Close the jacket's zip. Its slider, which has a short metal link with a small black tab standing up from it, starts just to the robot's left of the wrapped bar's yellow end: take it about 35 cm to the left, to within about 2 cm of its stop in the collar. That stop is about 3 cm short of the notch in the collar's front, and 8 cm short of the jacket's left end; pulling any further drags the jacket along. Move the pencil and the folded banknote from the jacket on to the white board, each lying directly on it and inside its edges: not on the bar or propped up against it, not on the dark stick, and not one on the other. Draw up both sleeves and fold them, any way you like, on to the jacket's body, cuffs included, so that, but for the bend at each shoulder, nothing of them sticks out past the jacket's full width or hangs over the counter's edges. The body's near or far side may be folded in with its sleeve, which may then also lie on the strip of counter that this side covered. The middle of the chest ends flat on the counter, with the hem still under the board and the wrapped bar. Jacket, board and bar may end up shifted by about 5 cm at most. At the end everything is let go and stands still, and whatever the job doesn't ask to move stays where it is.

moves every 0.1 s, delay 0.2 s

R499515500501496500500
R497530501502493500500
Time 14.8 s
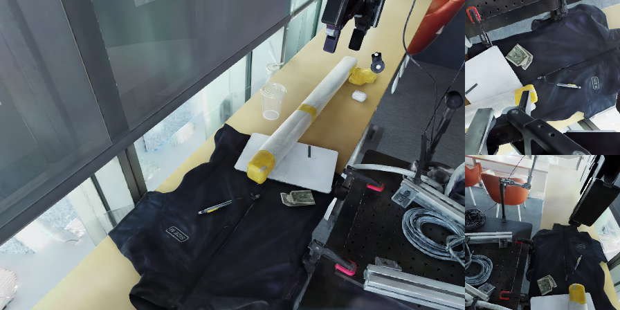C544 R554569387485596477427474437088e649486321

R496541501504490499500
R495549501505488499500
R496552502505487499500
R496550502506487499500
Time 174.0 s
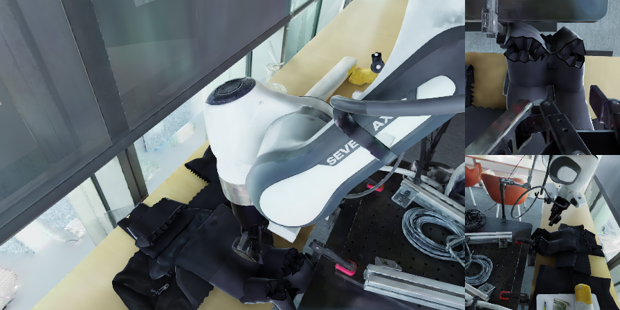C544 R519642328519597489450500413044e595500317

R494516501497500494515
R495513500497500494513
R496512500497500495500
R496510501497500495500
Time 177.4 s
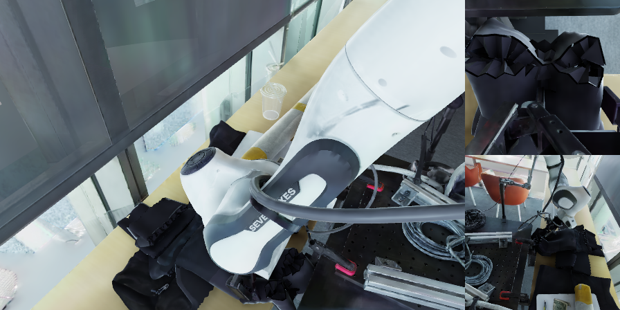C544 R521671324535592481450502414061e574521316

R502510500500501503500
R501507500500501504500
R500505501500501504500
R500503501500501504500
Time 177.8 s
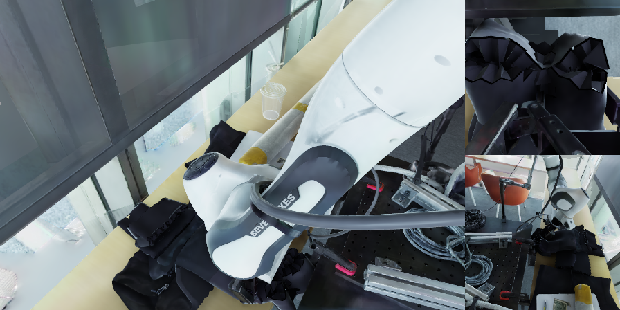C544 R522673324535592481449502414061e574522316

R501502501500501503500
R501502501500500503500
R502501501
hold
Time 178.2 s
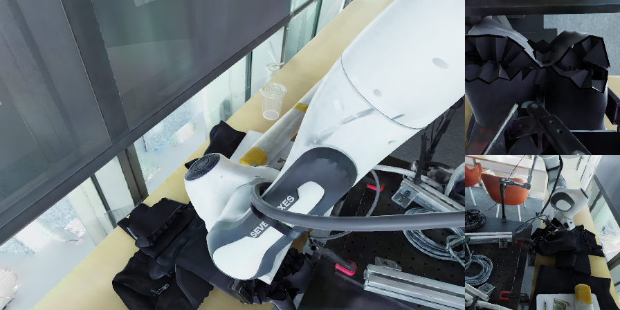C544 R522674324534592481449501414061e574522316

hold
R500497499
R500496498
R500496498
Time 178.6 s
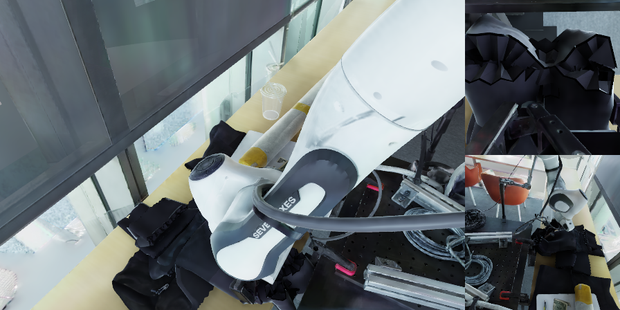C544 R522675324533593481449500414061e574522316

R500497499
hold
hold
hold
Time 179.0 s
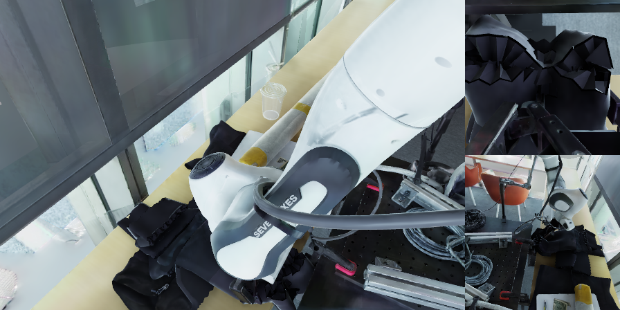C544 R522674324532593481449500414061e574522316

hold
hold
R500501500500500500460
R500501500500500500460
R500501500500500500460
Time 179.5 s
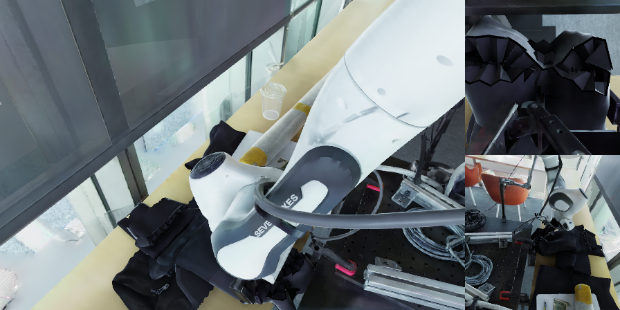C544 R522674324532593481449500414061e574521316

R500500501500500500460
R499500499500500500461
R499500499500500500466
R499500499500500500468
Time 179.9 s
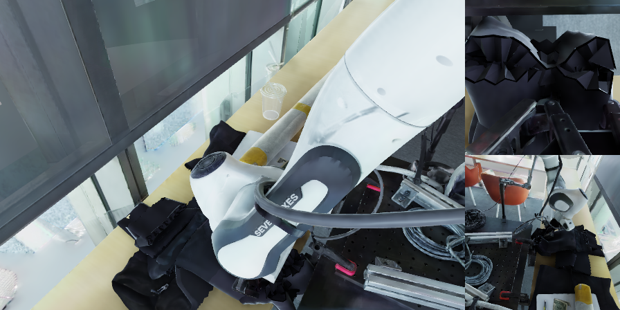C544 R523674324532593481449500414033e574521316

R499500499500500500468
R499500499500500500468
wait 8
R503487498502501502490
R507474497503501504490
R510461497504501506490
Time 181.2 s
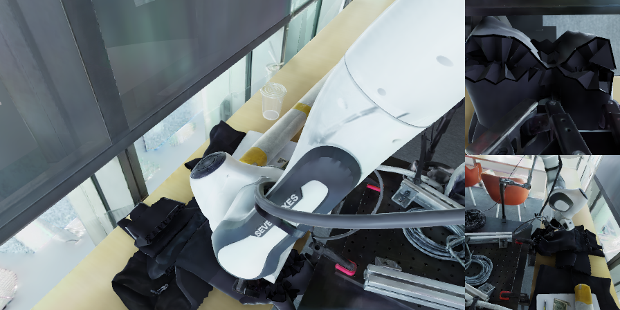C544 R522674324532593481449500414032e575521316

R512450498505501507490
R509445501506501508490
R508443503506501507490
R505444506506501507490
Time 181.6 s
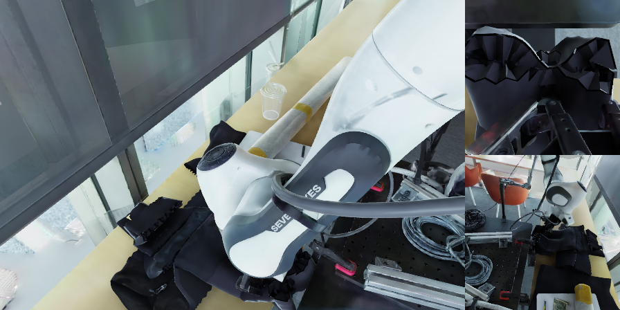C544 R523666323528595483449499414032e580514315

R502447508505501507490
R498450511505501507490
R494452514505501507490
R490456518505501506490
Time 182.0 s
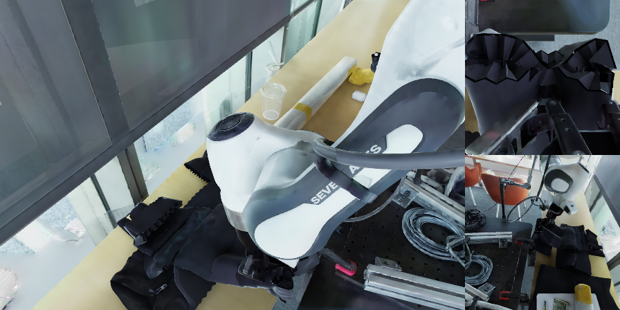C544 R522651324521597487449499414032e591504315

R487458520505501505490
R484461522505502504490
R481463524505502503490
R477467527505502503490
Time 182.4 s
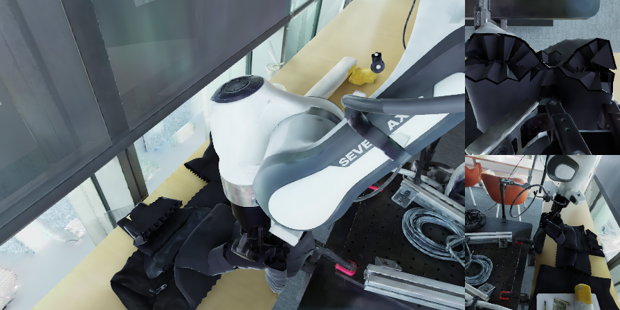C544 R517638327513599490450498414031e598498317

R474471529504502502490
R471475531504502502490
R469479533504501502490
R477486526504501500490
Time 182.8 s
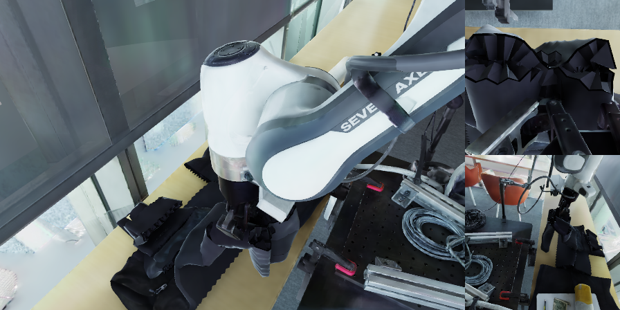C544 R509629333507600493449498414031e601496318

R477493526503501499490
R478498526503500499490
R477500527503500499490
R483502522503500498490
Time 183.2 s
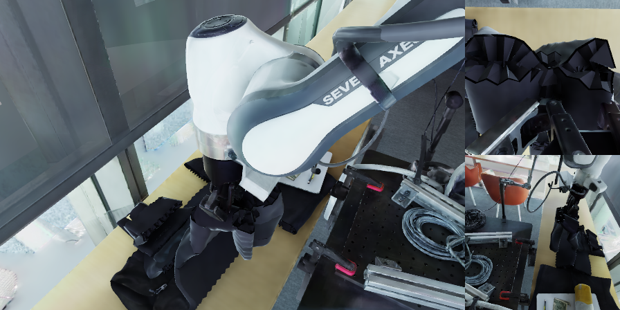C544 R503624338504600495449497414031e600497319

R485503520502500498490
R488503519502500497490
R488503518501500497490
R490503517501500497490
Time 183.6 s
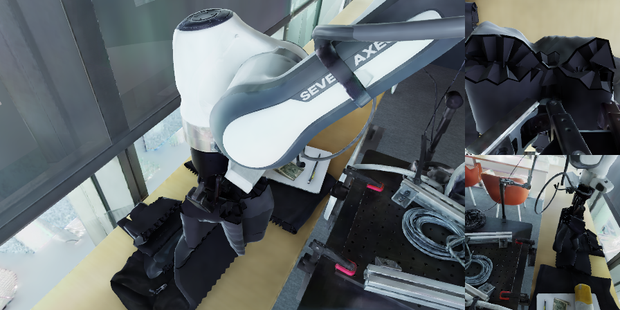C544 R496623342501600497449498414031e596499319

R491504517
R492504516
R492504515
R492504515501500498490
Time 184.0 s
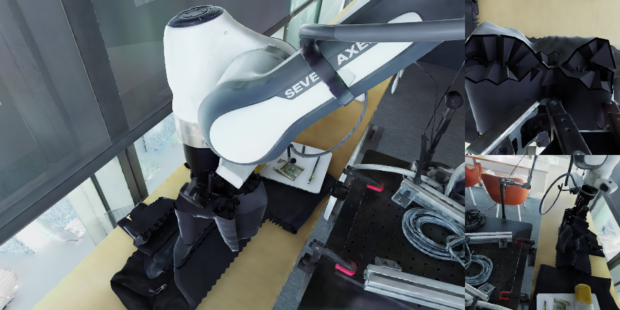C544 R494623344501600498449498414031e594500319

R495504513
R497504511
R499504510
R499504510
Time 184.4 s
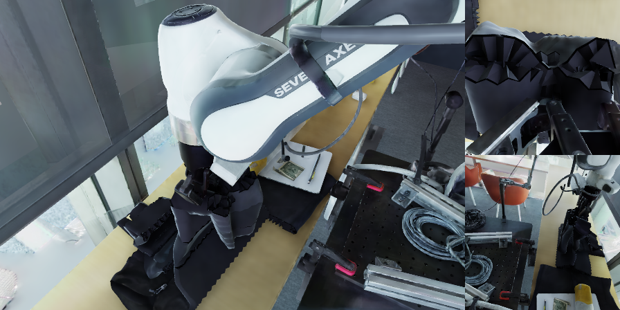C544 R491623346501600498449499414031e593502320

R499503510
R499503510
R500503509
R502503507
R503503506
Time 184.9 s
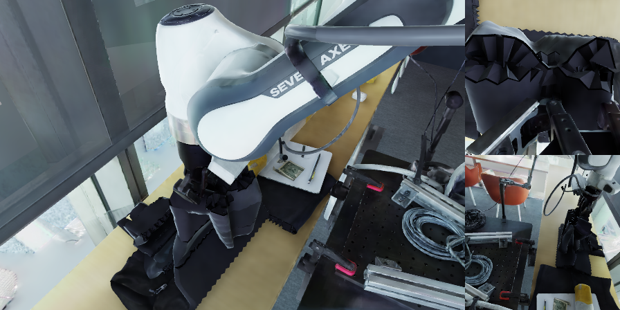C544 R491623347501600498449499414031e592502320

R504502505
R504501504
R505501504
R504500504
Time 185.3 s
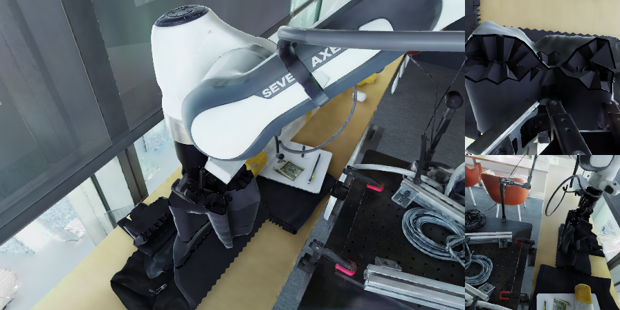C544 R490624347502600498449499414031e591503320

R504500504
R504500504
R503500503
R503500502
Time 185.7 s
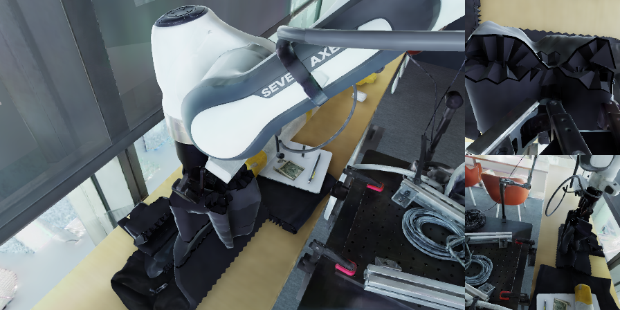C544 R490624348503600498449500414031e591503320

R502500501
R502500501
R502500501
R502500500
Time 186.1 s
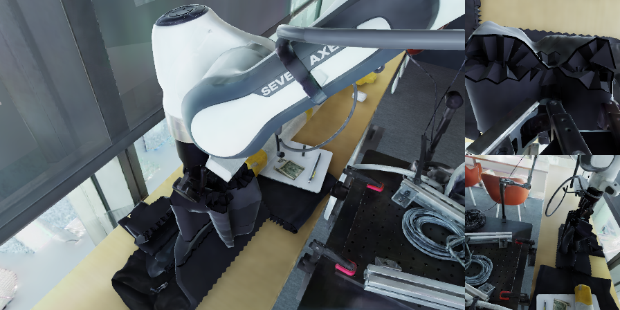C544 R491624348503600498449500414031e591503320

hold
hold
hold
hold
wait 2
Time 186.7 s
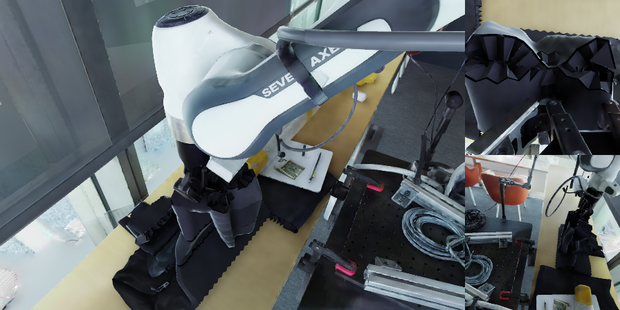C544 R491625349503600498449500414031e590503320

R491500506499501499490
R481501513498501498490
R473504520497501496490
R465508525497501495490
R462515524496500495490
R463520520496500496490
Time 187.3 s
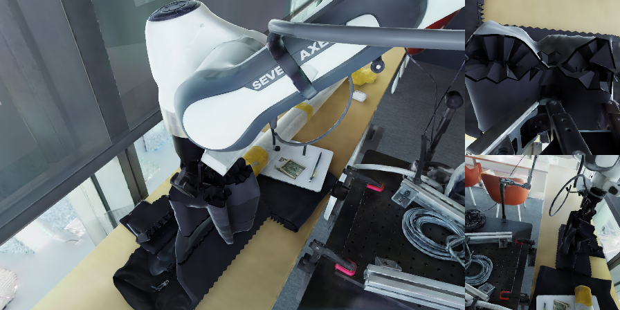C544 R489623352505600498448501414032e588505321

R466521514496499497490
R473517507496499498490
R476514503496498498490
R479512501496498499490
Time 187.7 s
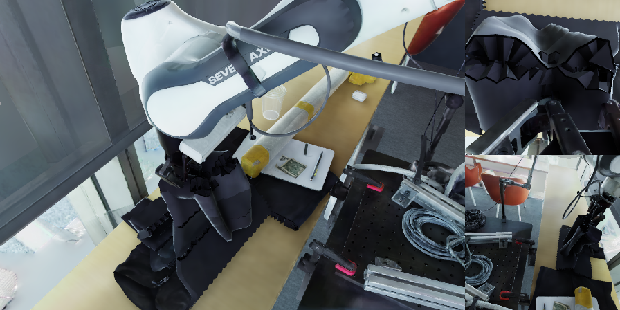C544 R482626359509600497447502415032e580513324

R480510501496498499490
R481510500496499499490
R481510500496499499490
R481510500496499499490
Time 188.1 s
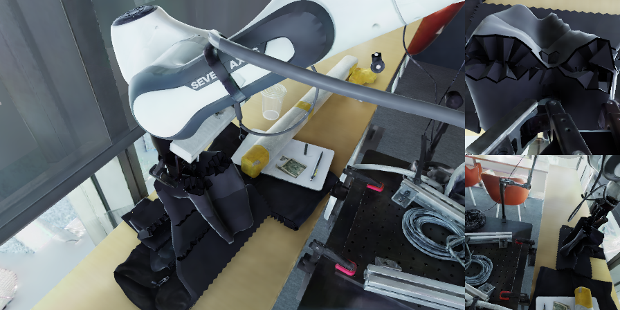C544 R479629361511599497448503415032e577518325

R481511500496499500490
R484510498496499500490
R486509496496499500490
R489507494496499500490
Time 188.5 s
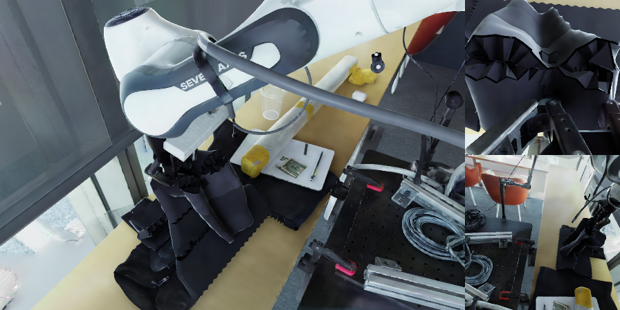C544 R477630363512599496448503415032e574521327

R490506493496499500490
R490505492496499501490
R491505492496499501490
R491504492496499501490
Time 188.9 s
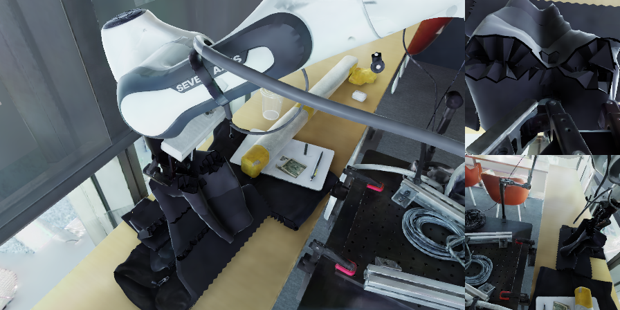C544 R476631363513599496448504415032e573523327

R491503492497499501490
R491501492497499502490
R492499491498499502490
R493498491
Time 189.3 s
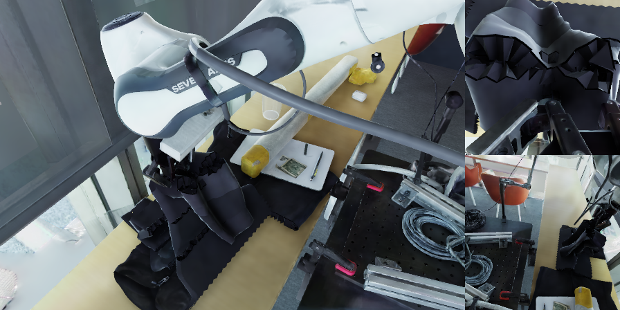C544 R475632364514599495448502415032e572525328

R495497491
R496497491
R497498492
R497498492
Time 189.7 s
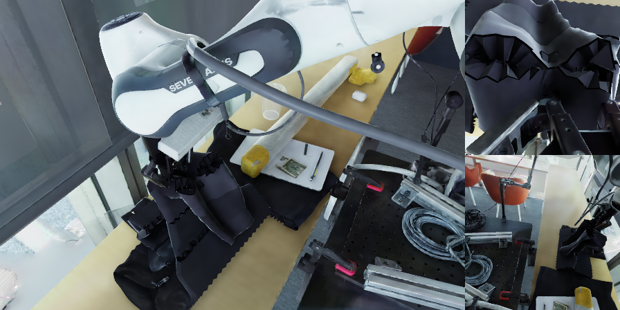C544 R474632364513599494448501415032e572525328

R498498494
R499499496
R500499498
hold
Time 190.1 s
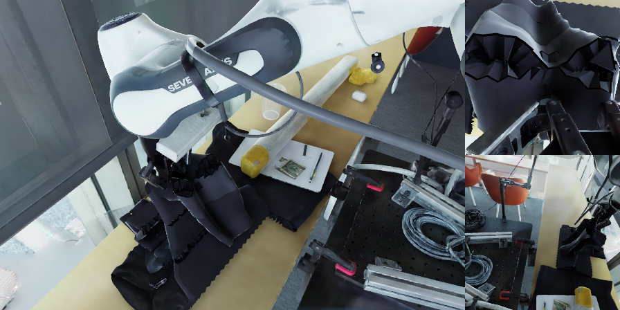C544 R474632362512599493448500414031e572525328

hold
R497505502
R494512504
R492517507500500499490
R490520508
R489521509
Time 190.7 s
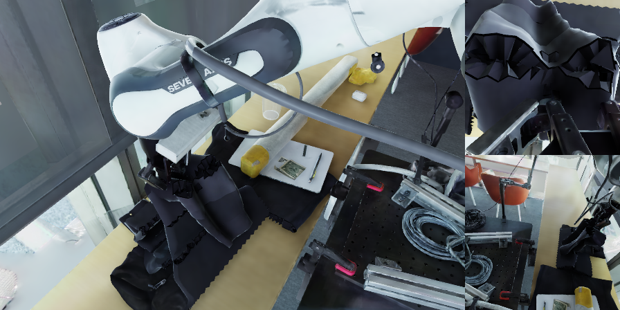C544 R473633362512599493448500414031e571526328

R491518508
R492515507
R493513507
R493512507
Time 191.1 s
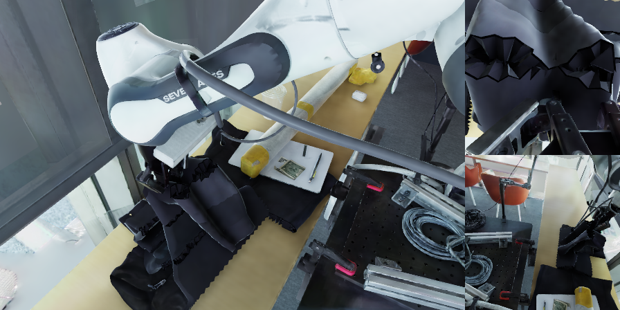C544 R471637363513599493448500414031e569530329

R493513507
R493513507
R495511506
R497509505
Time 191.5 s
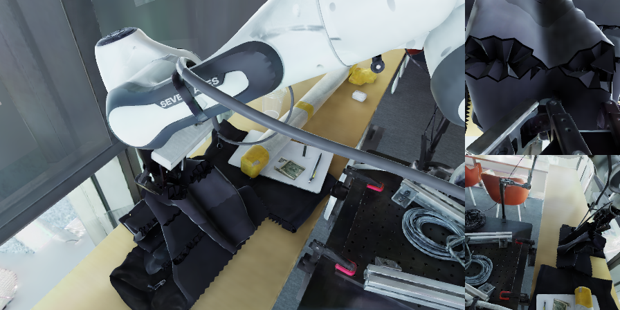C544 R470639364512599493449500414031e568532330

R498507504
R499505503
R499505503
R499505503
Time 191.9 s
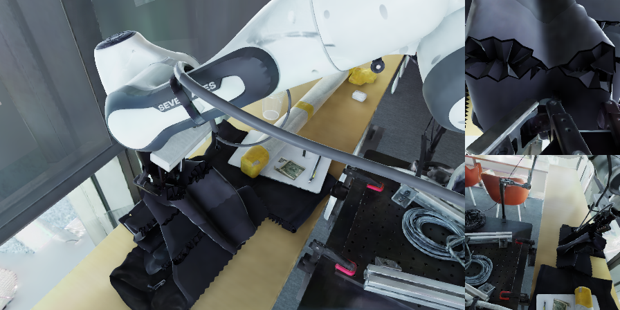C544 R469640364512599493449500414031e567534330

R499504503
R500504502
R500502502
hold
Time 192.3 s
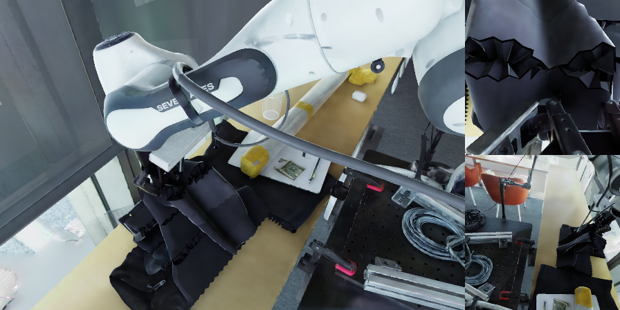C544 R469641365513599492449500414032e567535331

hold
hold
hold
hold
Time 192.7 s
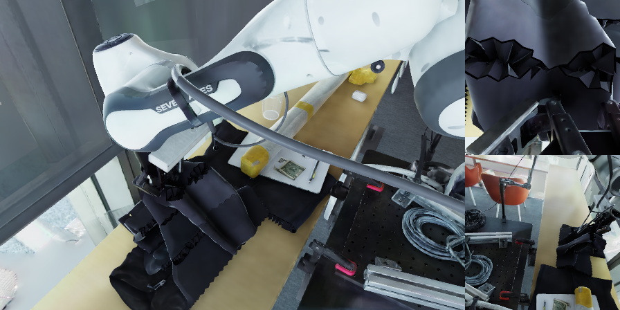C544 R468642365513599492449500414032e566536331

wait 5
R500503501
R498507502
R498507502
R496509502
R495511502
R494512503
R494513502
R494513502
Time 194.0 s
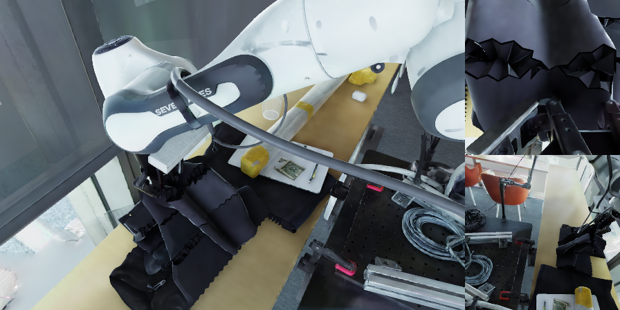C544 R468643365513599493449500414032e566537331

R494513501
R495511500499500499525
R497510499499500499526
R498508498499500499526
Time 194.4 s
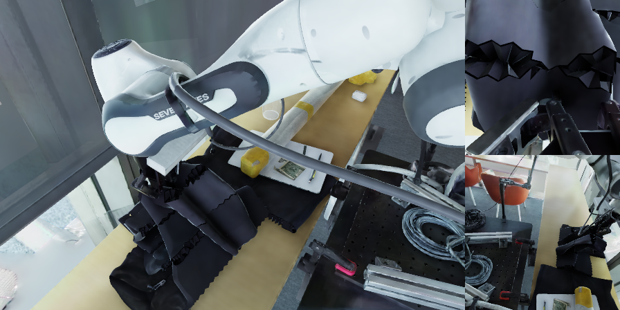C544 R467645366513599493449501414031e565540332

R498507498499500500518
R500505501499499500510
R501504503
R501503504
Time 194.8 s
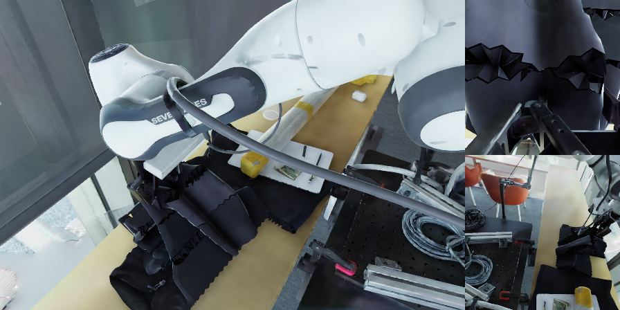C544 R466646365513599493448501415056e565542332

R501502504
R501501503
hold
hold
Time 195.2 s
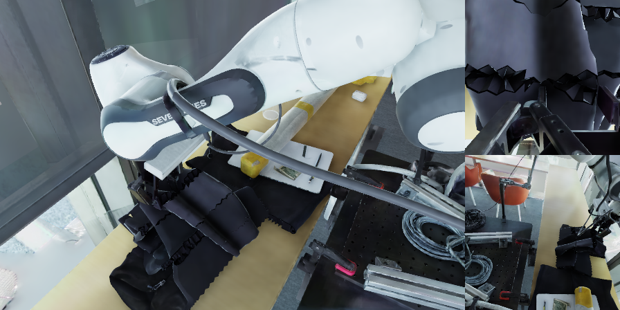C544 R466647366514599492448501415057e564542333

hold
hold
hold
hold
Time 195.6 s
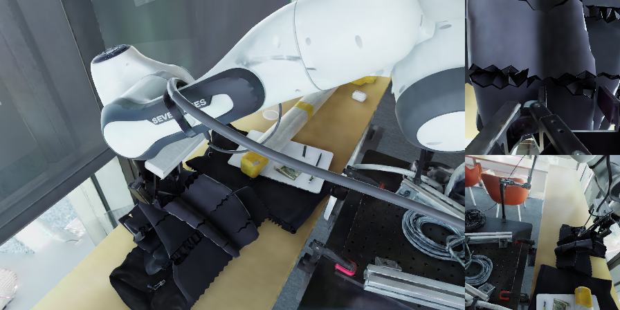C544 R466647366513599492449500414057e564542333

hold
R494480495504501506500
R487460489508501512500
R481461477510501515483
R483470465511502515483
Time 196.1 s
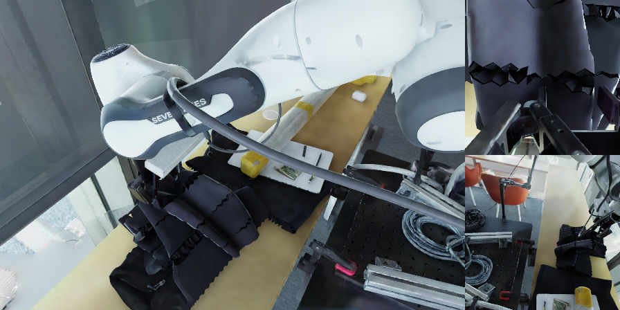C544 R466647366513599492449500414057e564542333

R486484459511503513486
R495495470509504509495
R494501474510504509487
R491502477510504510487
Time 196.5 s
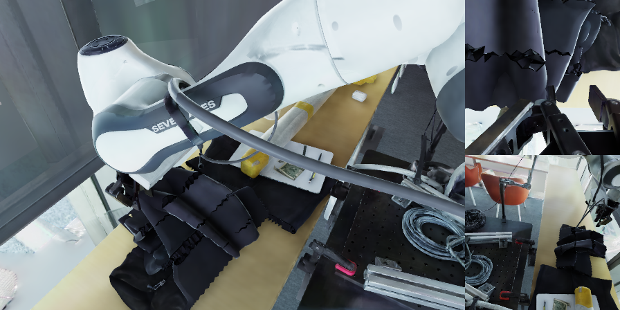C544 R456637357497600499450497414040e567534325

R486501474511504512489
R490499478510504510500
R488506480510503510488
R484513482510503510488
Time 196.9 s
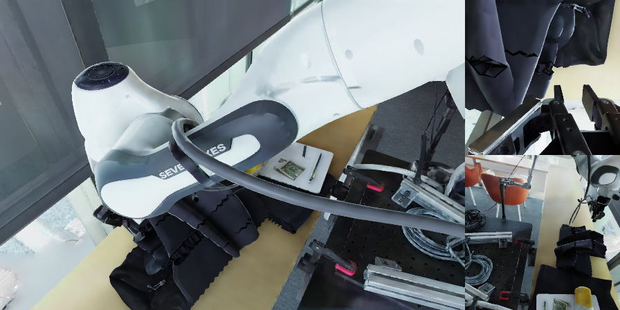C544 R450639345486599506448498414026e568532317

R479521484511503511490
R483519490509503509500
R482526495509502509493
R479530500508502509493
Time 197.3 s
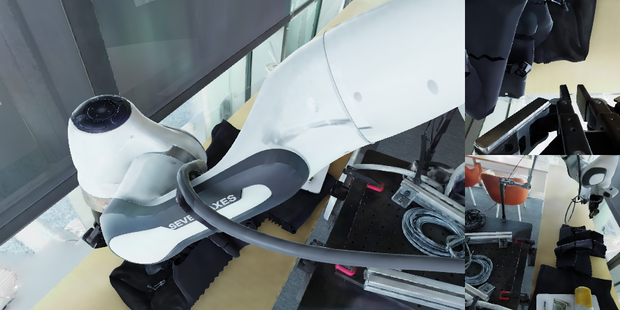C544 R445643337478597512447498415014e567535311

R475533503508502509495
R477528504508501507500
R477526504507501507493
R478521503507501507493
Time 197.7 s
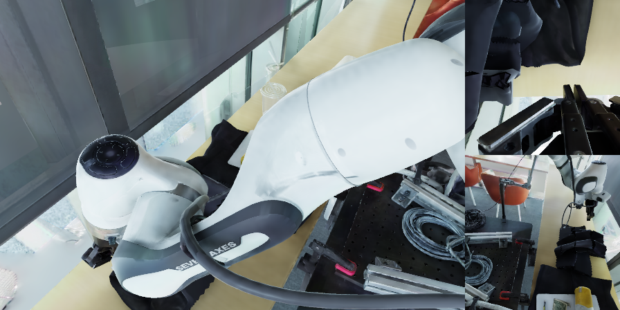C544 R441653335472595516446499416007e565542309

R479517502506501507495
R481514502506500506500
R483511502505500506500
R484508503505500506500
